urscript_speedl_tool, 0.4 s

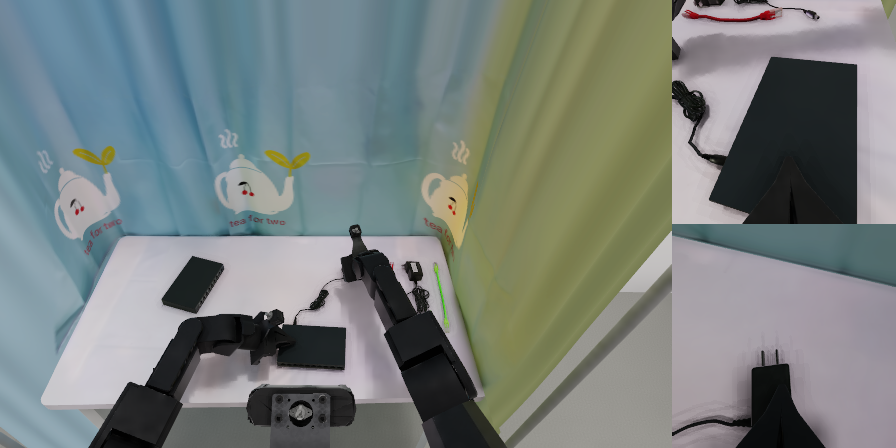R 70 860 725, -21 74 64, 95 0 30, 0. L -84 865 490, 82 54 21, 19 8 -98, 0. Camera 901, 2 70 72, 100 -3 0

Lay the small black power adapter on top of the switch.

speedl(in_tool([0.041, -0.006, -0.023, 0.05, 0.02, -0.05]), a=5) # right
rq_move(145) # right
speedl(in_tool([0.000, 0.001, 0.000, 0.00, 0.00, 0.00]), a=5) # left
rq_move(255) # left
